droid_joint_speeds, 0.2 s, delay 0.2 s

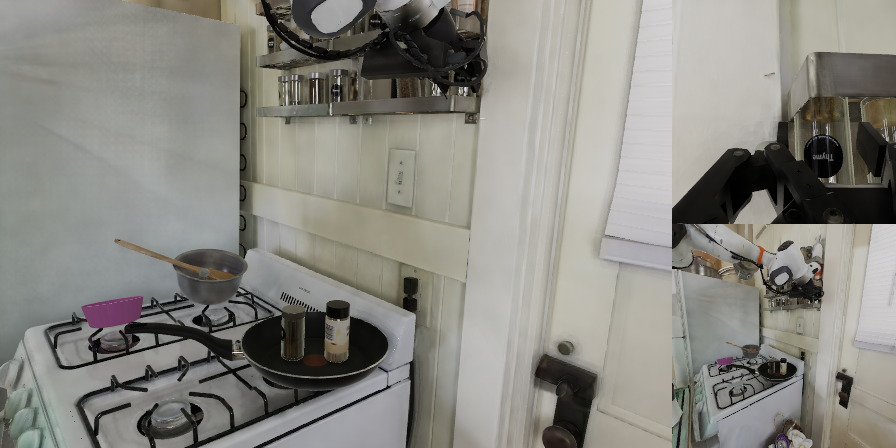R joints -4 4 -10 -102 48 156 -56, 746 -157 549, 86 11 -50, -12 99 2, 52. Camera 77 -629 456, 64 75 -19, 76 -65 4

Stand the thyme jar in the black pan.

[0.01, -0.01, -0.01, 0.00, -0.08, -0.02, 0.08, 0.41]
